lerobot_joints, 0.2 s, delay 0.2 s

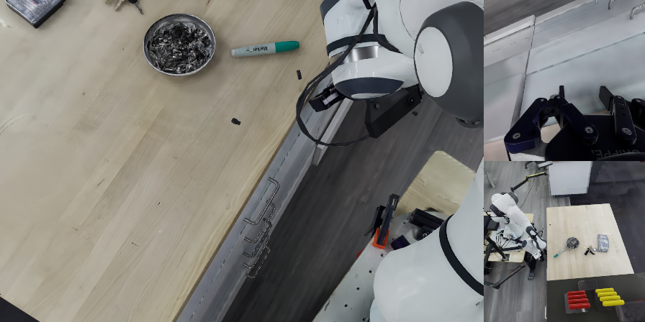R joints -54 24 18 -139 93 169 -118, 383 -291 -63, 43 4 -90, 19 97 14, 60. Camera 157 287 1057, 23 -30 -93, -79 -61 0
{"j1.pos": -54.5, "j2.pos": 23.6, "j3.pos": 17.7, "j4.pos": -139.5, "j5.pos": 93.2, "j6.pos": 168.9, "j7.pos": -117.8, "grip.pos": 68}

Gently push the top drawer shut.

{"j1.pos": -55.9, "j2.pos": 19.6, "j3.pos": 17.1, "j4.pos": -144.1, "j5.pos": 91.4, "j6.pos": 166.9, "j7.pos": -108.5, "grip.pos": 50}
